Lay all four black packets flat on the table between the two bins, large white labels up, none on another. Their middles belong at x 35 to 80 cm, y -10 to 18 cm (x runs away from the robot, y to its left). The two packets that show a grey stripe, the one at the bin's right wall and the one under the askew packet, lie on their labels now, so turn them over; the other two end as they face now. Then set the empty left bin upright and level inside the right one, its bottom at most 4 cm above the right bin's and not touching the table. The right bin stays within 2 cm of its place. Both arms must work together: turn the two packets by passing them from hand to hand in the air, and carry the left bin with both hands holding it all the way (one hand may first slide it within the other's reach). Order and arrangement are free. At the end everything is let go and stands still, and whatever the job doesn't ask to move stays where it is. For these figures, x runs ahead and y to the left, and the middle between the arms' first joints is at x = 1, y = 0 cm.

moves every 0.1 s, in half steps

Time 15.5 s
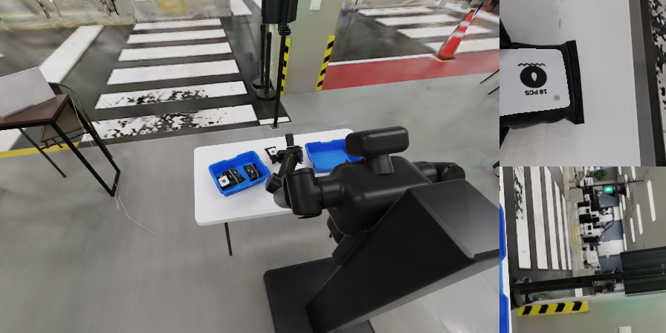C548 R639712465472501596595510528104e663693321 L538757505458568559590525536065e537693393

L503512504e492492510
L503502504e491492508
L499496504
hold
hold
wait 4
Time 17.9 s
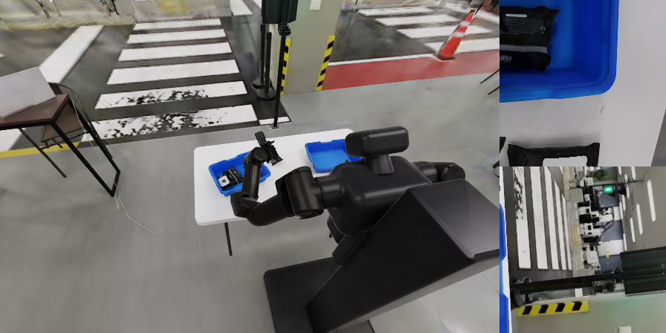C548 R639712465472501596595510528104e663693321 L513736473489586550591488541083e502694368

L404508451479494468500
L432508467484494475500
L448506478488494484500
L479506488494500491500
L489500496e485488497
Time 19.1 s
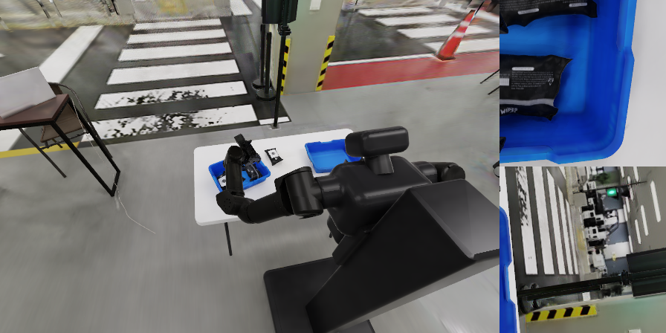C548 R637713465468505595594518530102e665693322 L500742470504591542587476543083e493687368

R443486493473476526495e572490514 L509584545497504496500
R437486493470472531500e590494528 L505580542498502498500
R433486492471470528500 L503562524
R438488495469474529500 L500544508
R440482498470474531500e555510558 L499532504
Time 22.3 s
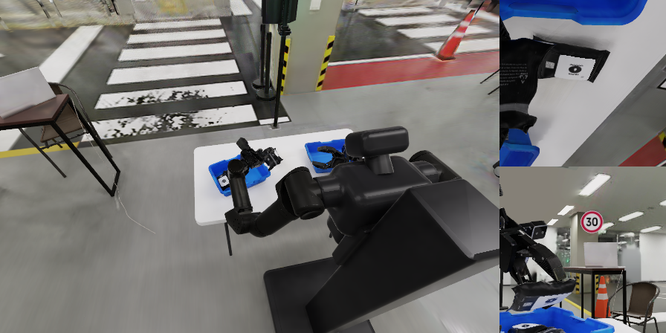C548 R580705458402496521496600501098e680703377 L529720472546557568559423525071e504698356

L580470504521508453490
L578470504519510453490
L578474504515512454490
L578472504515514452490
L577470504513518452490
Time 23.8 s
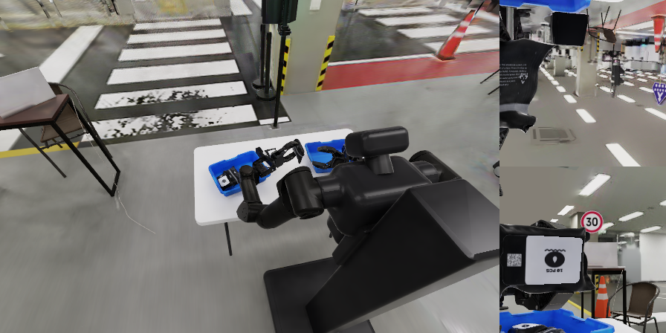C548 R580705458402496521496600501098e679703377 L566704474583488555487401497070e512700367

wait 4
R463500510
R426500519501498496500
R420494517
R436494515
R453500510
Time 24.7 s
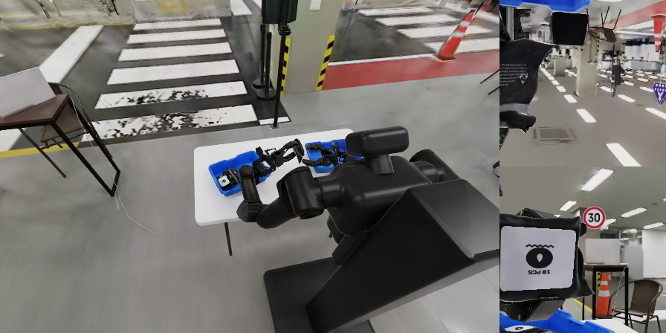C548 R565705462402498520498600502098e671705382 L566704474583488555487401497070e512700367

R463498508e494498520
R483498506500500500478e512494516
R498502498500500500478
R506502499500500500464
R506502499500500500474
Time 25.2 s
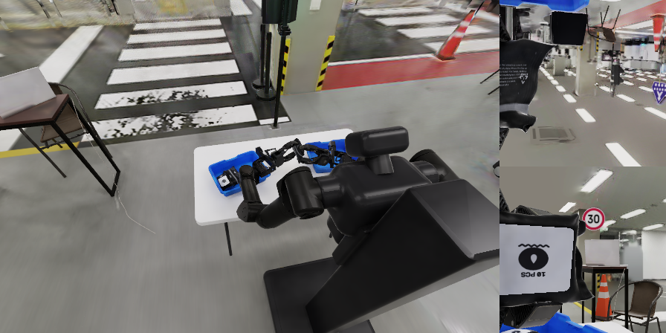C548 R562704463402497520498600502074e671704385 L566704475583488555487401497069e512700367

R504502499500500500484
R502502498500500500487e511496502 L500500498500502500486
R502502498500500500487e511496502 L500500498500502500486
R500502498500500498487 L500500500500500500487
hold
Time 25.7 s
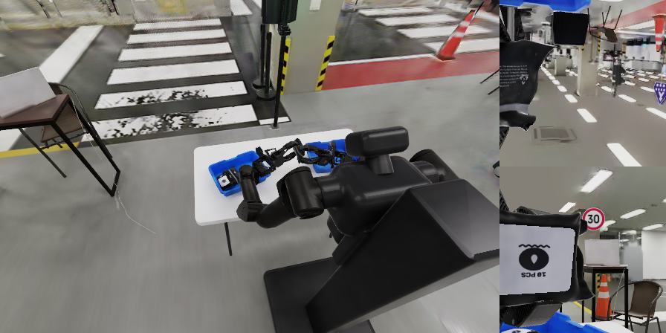C548 R563704463402497520498600502072e672704385 L566704474583487554487401497069e512700368

hold
hold
hold
L498500498500500500525
L495500497500500500525
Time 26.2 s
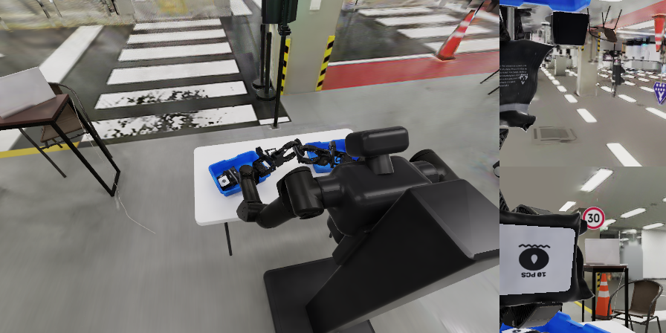C548 R562705462402498520498600501072e672704385 L566704474583488554487401497078e511699367

L470504482500500500520
R502498502 L446510466500500500508
R504508511502500491490 L423522465492496512486e437478460
R504520520506500480490 L415528467485496524485e427468456
R505530534509500465490 L420532478478496533488
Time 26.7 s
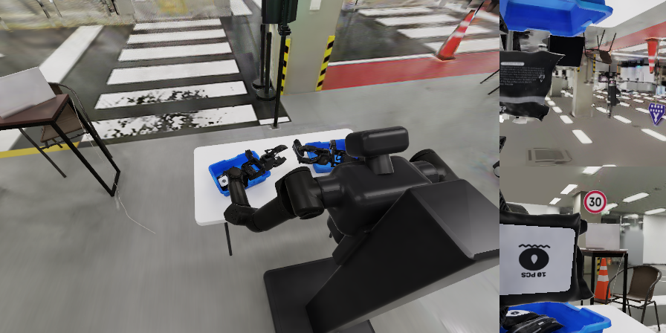C548 R563707464402505520505600503072e673703387 L552707468583497556495400502082e501696361

R505540542509502455490 L429532490475496538495
R506536548513502454490 L428530497476494542500
R505538544513500452490e502476557 L428528497474494544500
R505542546512500450490 L430528496474494542500
R504542546512500450490 L430528496474496542500
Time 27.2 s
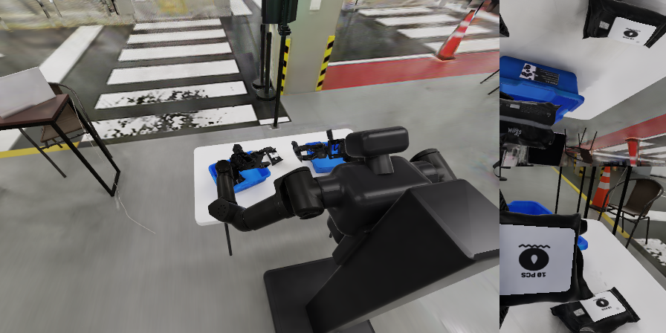C548 R566722476416549524553584512072e673698400 L531717466571545554535411529078e487684357

R504544548512500450490 L428528497474496542500
R502542547513500452490 L428524499474494544500
R501542545511498453490 L430526498474494544500
R503544544510498451490 L430526498474496542500
R504544548512500450490 L428526499474496542500
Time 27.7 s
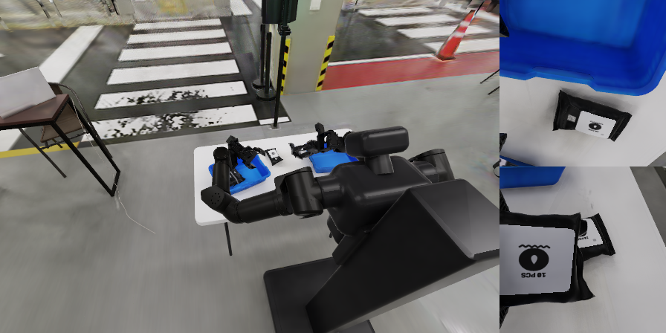C548 R568734487443576530582554518072e664692413 L514725465546578543562438548078e480675361

R501544545512500450490 L426526499474494542500
R501544543510500451490 L426524499476494542500
R503544544510500451490 L426526499474494542500
R504554540509500455490 L429528501474494542500
R503562534508500461490 L431526500474494542500
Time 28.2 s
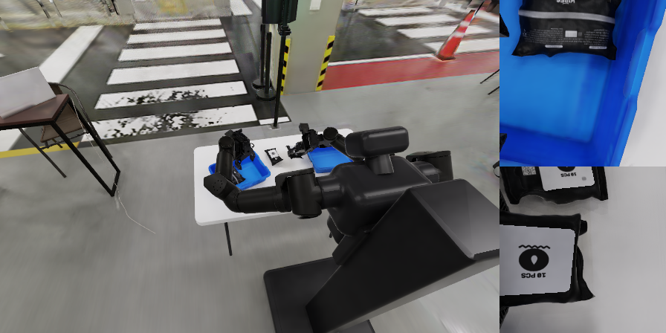C548 R570748499483590540597508521072e646682424 L492733463504598520576484563078e482670373

R504568522503500477490e451468518 L434524499476494540500e508472549
R502568510500500488490e468480511 L441522500479494535500e508468547
R509552506500502492490 L449516498483496528500
R500534498 L467512499488498519500
R498514500 L486506501494498509500
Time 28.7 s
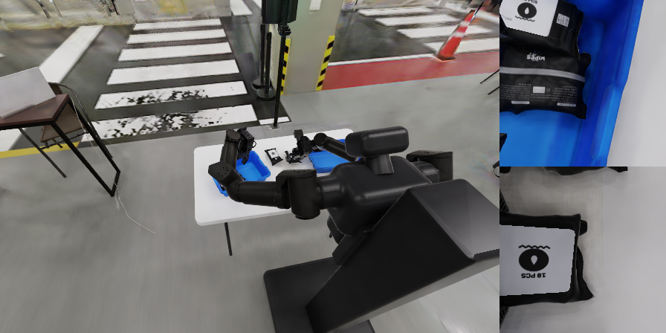C548 R571761501491591541598500521072e638679426 L480737463479598505574513566078e484666382

R500506498 L496502501e497488507
Le494488501
L496498499
hold
hold
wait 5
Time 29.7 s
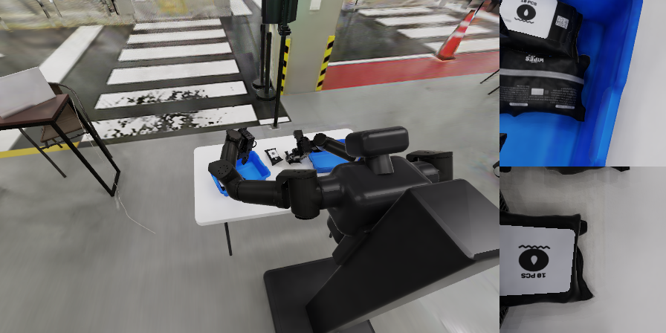C548 R570761501491591541598500521072e638679425 L480737463478597504574514566078e484665383

R498500500500498500520 L483536508500510500500
R500498500500498500520 L469572517500520500500
R503466487500500500516 L465588509496514501500
R506434472500500502507 L473586508496508501500
R506412458499498515509 L484566503
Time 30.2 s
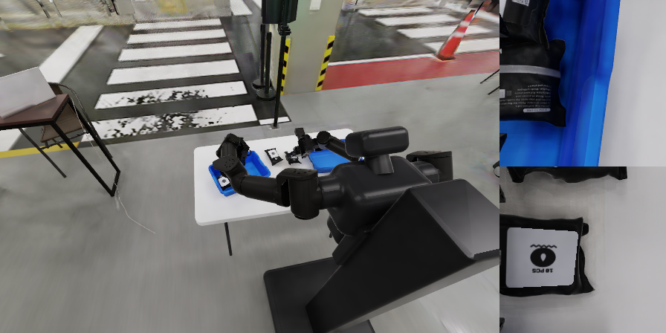C548 R571752497490591540598501521091e644681424 L473755466479598507581513557078e490665390

R508406449495498526508e592522489 L492546500
R511424455492498539506e601518483 L496534499
R512440461489496547500 L497532495
R516452460486496550500 L496520491498500500486
R516452460486498552500 L494508489498500502486
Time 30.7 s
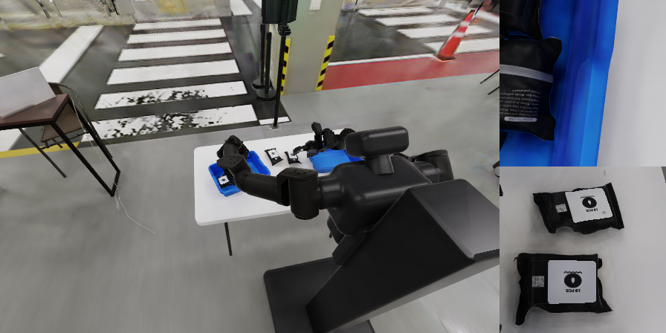C548 R573736487459586531591536522098e666686419 L474761468480598508581512557076e493666393

R516452460486498552500 L494504489498500502473
R518454459484498550500 L496502491498500500479
R518452459484496552500 L496502491496498501484
R520454459486498552500 L496500491498498500485
R522456459486498550500 L501482494498500500485
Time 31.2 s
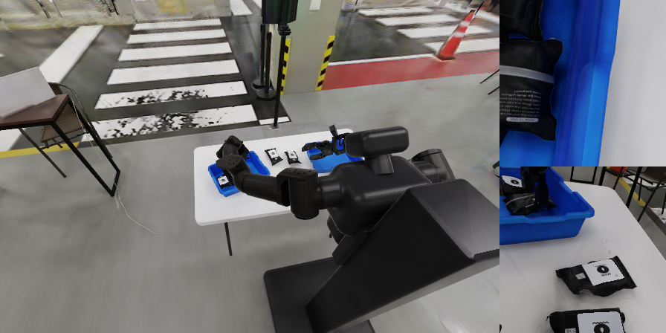C548 R575723476421559520562577516098e683689407 L473760467479598507581513558064e492666393

R518456457484496550500 L505464493
R519456461484498550500e518518451 L512440498
R523458463484498550500e512520450 L516424499
R519458463484498548500 L516414499
R517462466485498546500 L514410499
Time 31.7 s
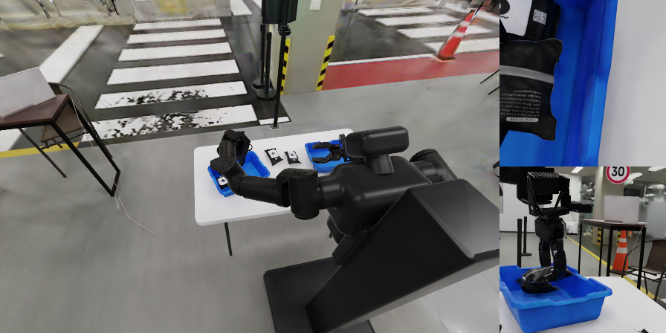C548 R579709466402518511519598505098e689693396 L475744465479598505580514558064e487663388

R511474473489498535500 L510426500
R510486481490500522500 L507442503
R507490492496500511500 L502470502
R504500497 L501490504
hold
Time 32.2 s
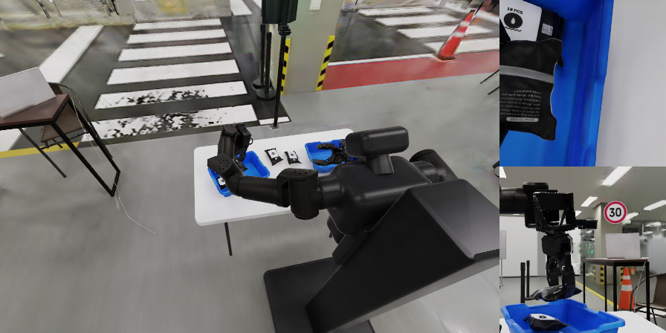C548 R581705461400500510500600499098e688695392 L476732465479598506581514557064e484661386

hold
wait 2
L536490505507504484490
L569480508514506469490
L589474508518506457490
L601472505519506453490e476496464
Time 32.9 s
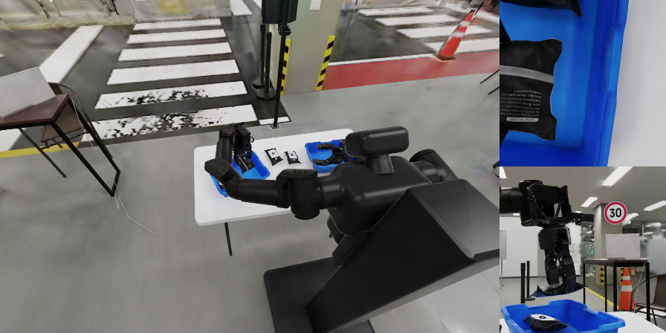C548 R581705461400500510500600499098e688695392 L492728468504598517583487554064e482662381

L606470507520508451490e479498466
L601472504519510453490
L605472505518508451490
L604470507518508451490
L603472505518508451490
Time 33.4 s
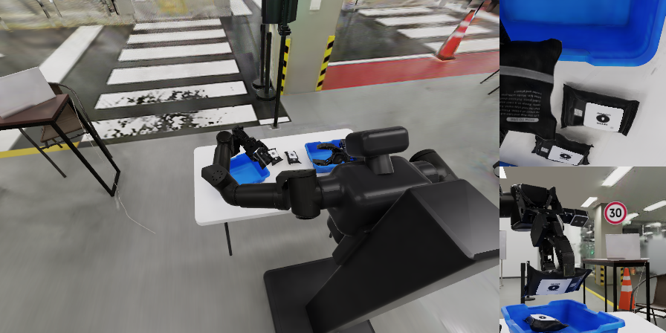C548 R581705461400500510500600499098e688695392 L519719470548582532570442542064e480665375

L608472506520508451490
L609472504520508451490
L607470504518508451490
L606470507518508451490
L604472507518508451490
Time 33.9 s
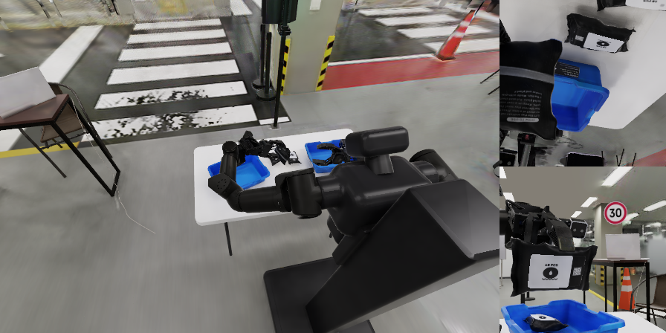C548 R581705461400500510500600499098e688695392 L548710473580545540539411523064e486675374

L597474506517508454490e556558515
L591476506515508456490e559554518
L567480507513504465490
L546488503507502476490
L521494502504500489490
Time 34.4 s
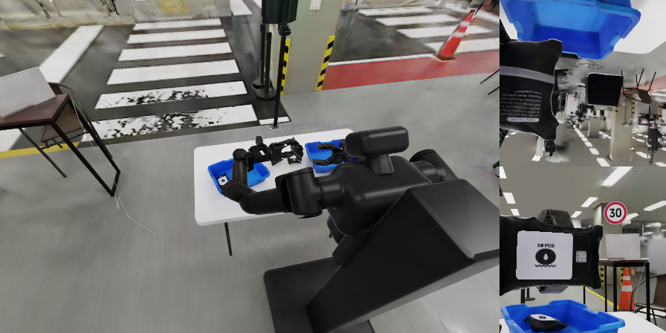C548 R581705461400500510500600499098e688695392 L566705474591514539511401511064e497685378

L506498501
L498500500
hold
hold
R462496504497498496500
R424492510497494495500
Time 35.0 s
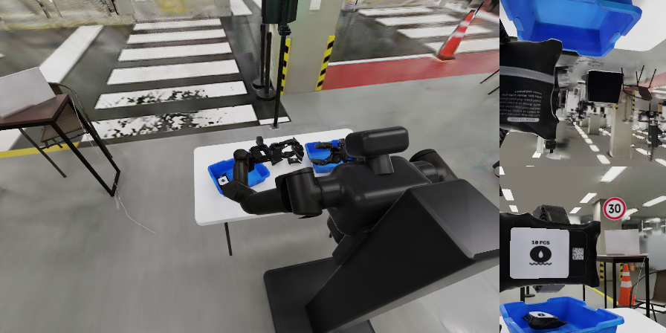C548 R576705462400502509502600498098e686695393 L566705474591513539510401510064e497685378

R417490505498494498500
R434498506
R451504502
R459502500
R482504502500500498469
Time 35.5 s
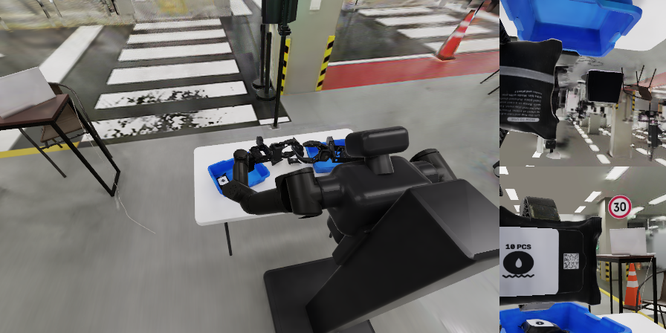C548 R562704463400502507502600498096e677698398 L566705474591513539510401510064e497685378

R496502499500498500469
R504502499500500500460
R504504499500500498471
R502502498500500500482
R502502498500500500486
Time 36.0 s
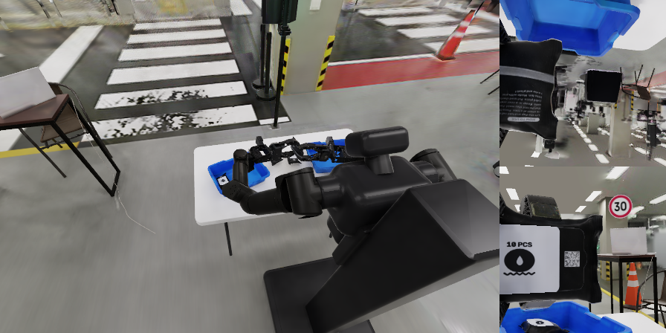C548 R562704464400502507502600498064e676698398 L566705474591513540510401510064e497685378

R502500498500500500486
R502500498500500500486
hold
hold
L500500498500500500529
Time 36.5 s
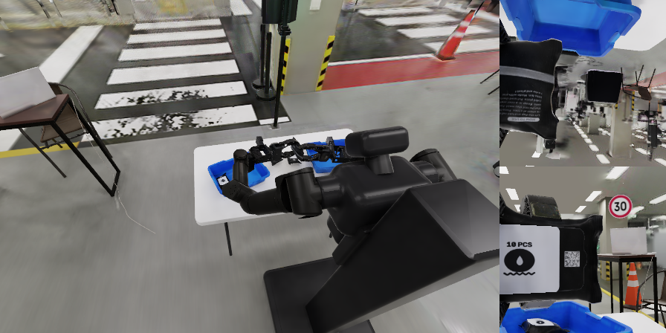C548 R563704463400502507502600498064e677698398 L566705474591513539510401510066e497685378

L498498498500500500529
L467496487498500500524
L436492477498500502510
R504512499504500489490 L399506474495498517494
R507524496506502480490 L382516472492496530492
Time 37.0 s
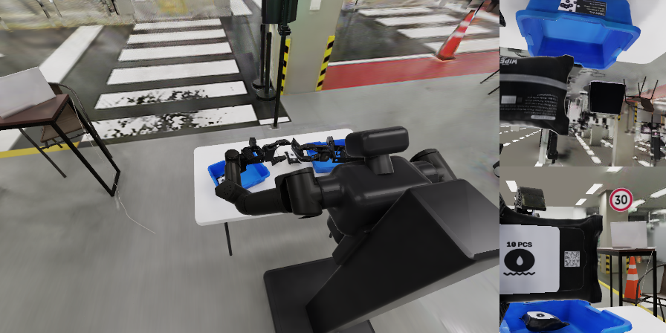C548 R563706463401508507508600499064e678697398 L552706468590522538518402513089e490680375

R511534494512504467490 L377526479488496541493e432430479
R514544489514504458490 L388534482485498548500e443426489
R516542488517502456490 L393536486486498552500
R516546487517502454490 L393536486486498550500
R514546487517504454490 L391534486486498550500
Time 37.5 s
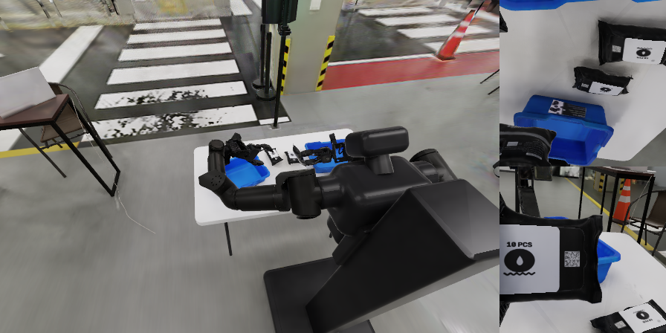C548 R568719462412545515546588511064e683696397 L524716463570563533557422526085e479665372

R514546487517504454490 L389534486486496550500
R513546485517502454490 L389534486486496550500
R514546487517502454490 L391534486486498550500
R514544489517502456490 L391532486486498550500
R510542488517502456490 L389532486486496550500
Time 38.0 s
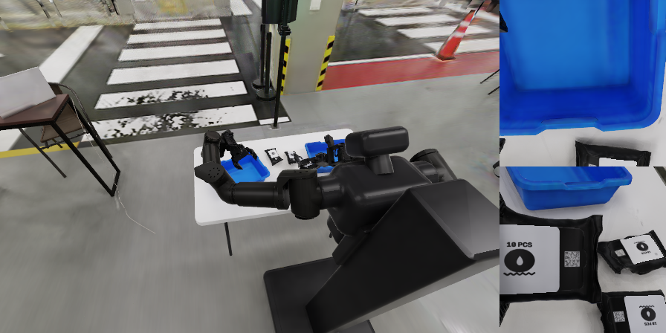C548 R573731460437573526577560519064e682696397 L499726459538589524583456535085e476658374

R510542488517504454490 L388534484486496550500
R510542488515504454490 L390534484486496550500e499480513
R510544488515502456490 L399532486485498546500e501484516
R510546490517502456490 L403528485487498544500
R510556488514502458490 L431520492490498533500
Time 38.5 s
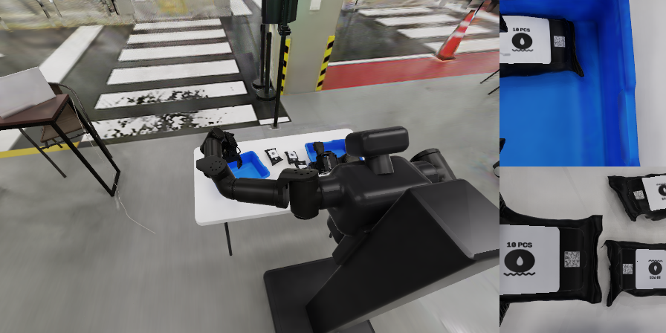C548 R578745457477588542597515522064e671699399 L470736454492599510592503540085e477654377

R506564489511502465490 L452514494494498522500
R505570495506502478490 L478504501498498511500
R501570494502500489490 L490498502
R504552497 L498498502
R501538494 L498498502
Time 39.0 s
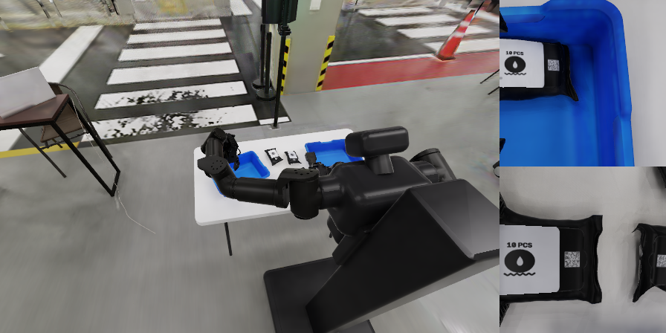C548 R579760456490588546598500521064e665701398 L466737453485599508591510540085e477655378

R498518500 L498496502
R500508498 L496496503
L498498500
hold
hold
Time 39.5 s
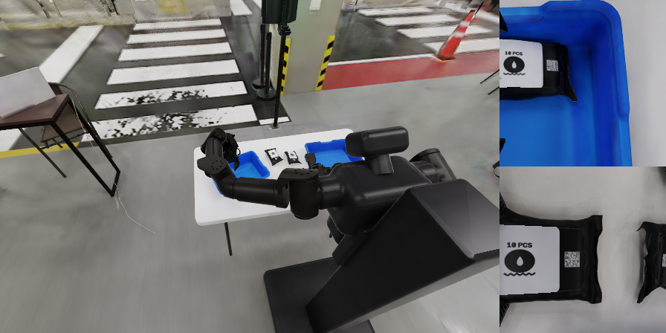C548 R579761456490588546598500521064e665701398 L465737453485598509591510541085e477655378

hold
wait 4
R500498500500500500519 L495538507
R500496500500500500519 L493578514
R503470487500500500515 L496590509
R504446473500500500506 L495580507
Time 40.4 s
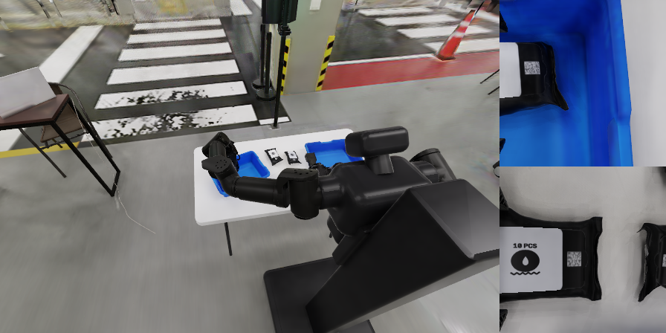C548 R580758454491588546598499521081e667701397 L464750456485598509591510541085e481659382

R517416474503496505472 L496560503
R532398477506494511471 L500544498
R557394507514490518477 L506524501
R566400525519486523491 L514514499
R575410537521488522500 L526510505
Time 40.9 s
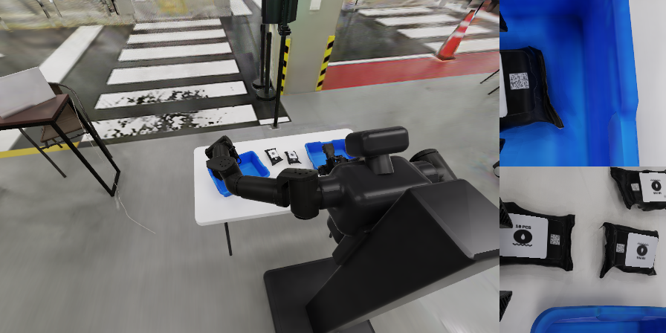C548 R590737453477583551596509528053e683696395 L465757457485598509591510541085e484661385

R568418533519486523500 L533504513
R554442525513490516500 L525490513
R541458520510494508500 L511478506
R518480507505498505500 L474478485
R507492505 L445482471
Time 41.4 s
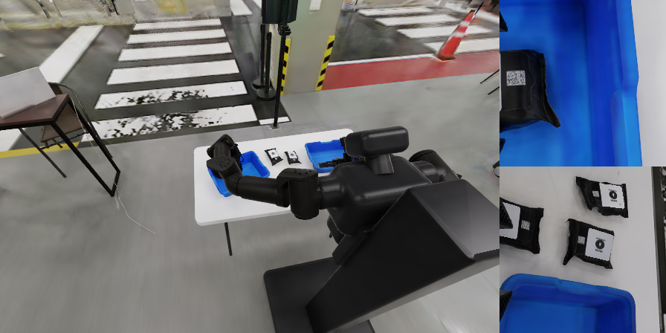C548 R601724459463573557591518537053e703684391 L467755457486599509591510541085e484661385

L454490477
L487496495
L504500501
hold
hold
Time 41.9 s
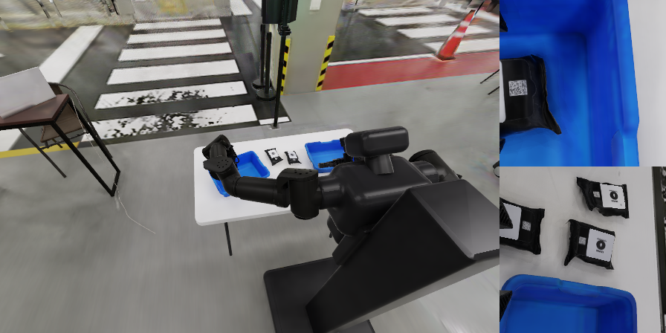C548 R601724459463573557591518537053e703684391 L463754455485598509591510541085e482660383

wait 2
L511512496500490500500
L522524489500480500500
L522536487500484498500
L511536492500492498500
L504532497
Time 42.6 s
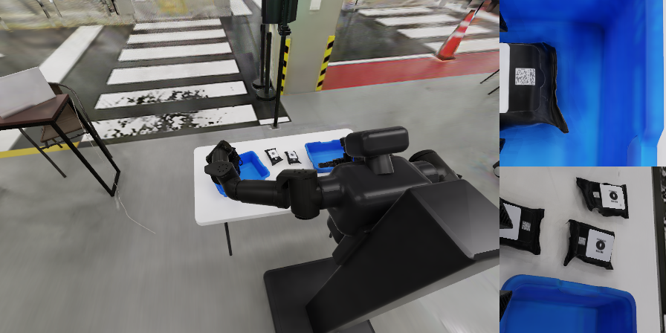C548 R601724459463573557591518537053e703684391 L466760454485599507586510550085e482664381

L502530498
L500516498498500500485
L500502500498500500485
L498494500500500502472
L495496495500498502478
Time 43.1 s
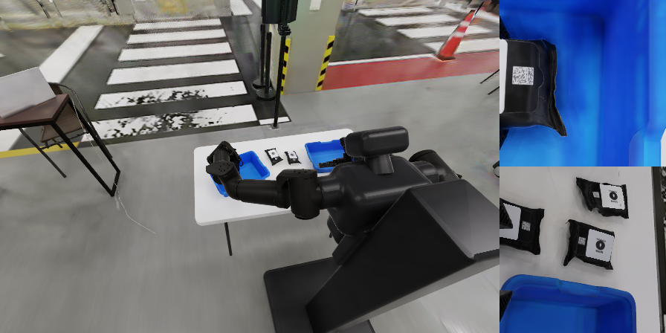C548 R601724459463573557591518537053e703684391 L467761454485599508586510550068e483664382

L496498493500498500484
L497498495498500500488
L501480496498500500488
L504460497500500500488
L506434501
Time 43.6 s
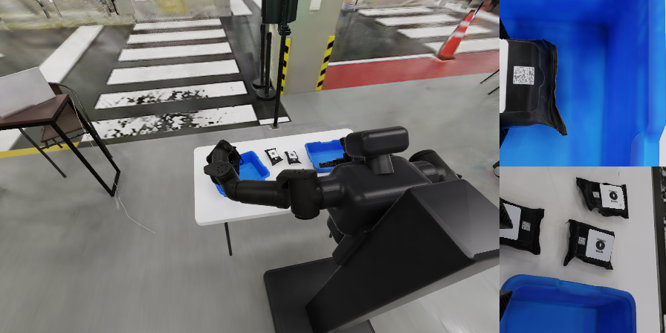C548 R601724459463573557591518537053e703684391 L467756453484599506586511550066e481663379

L508418498
L510408500
L509404502
L505420503
L503438504
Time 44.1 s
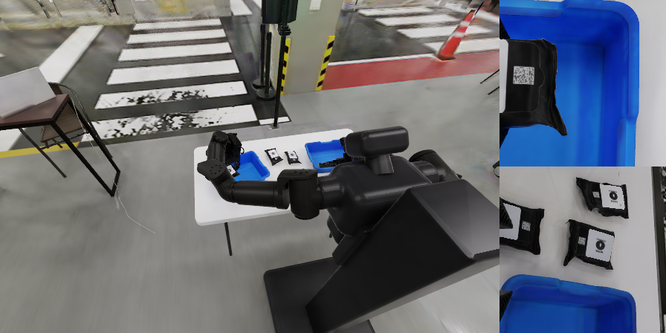C548 R601724459463573557591518537053e703684391 L469736452484599506586510550066e477657375

L500468502
L500488502
hold
hold
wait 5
L537500509500502502490
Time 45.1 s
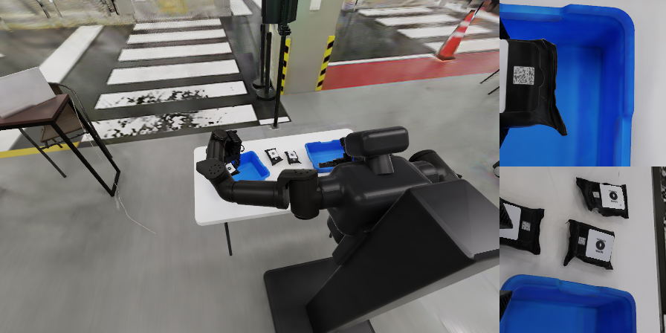C548 R601724459463573557591518537053e703684391 L470732452484598507586511551066e476656375

L575500519500506502490
L616502527502512500490
L627500529502512502490
L635500529502512502490e521508534
L635500529502512502490e525504544
